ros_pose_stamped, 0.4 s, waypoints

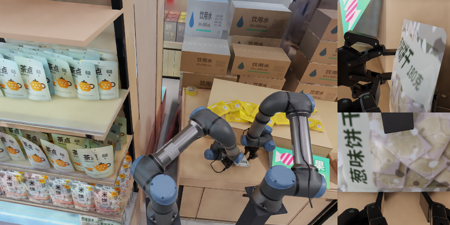R 484 -464 -164, -1 22 -98, 100 5 0, 50. L 470 -375 -132, 18 -89 -41, -7 41 -91, 60. Camera -501 368 1165, 76 -14 -64, -14 -99 5
right_pose: {position: {x: 0.4837, y: -0.4637, z: -0.1644}, orientation: {x: -0.684, y: -0.721, z: -0.076, w: 0.080}}
right_gripper: {position: 0.0498}
left_pose: {position: {x: 0.4697, y: -0.3751, z: -0.1323}, orientation: {x: -0.078, y: 0.836, z: -0.540, w: 0.058}}
left_gripper: {position: 0.0599}

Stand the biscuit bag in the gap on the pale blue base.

right_pose: {position: {x: 0.4838, y: -0.4635, z: -0.1642}, orientation: {x: -0.684, y: -0.721, z: -0.077, w: 0.080}}
right_gripper: {position: 0.0502}
left_pose: {position: {x: 0.4693, y: -0.3751, z: -0.1314}, orientation: {x: -0.038, y: 0.838, z: -0.538, w: 0.083}}
left_gripper: {position: 0.0358}
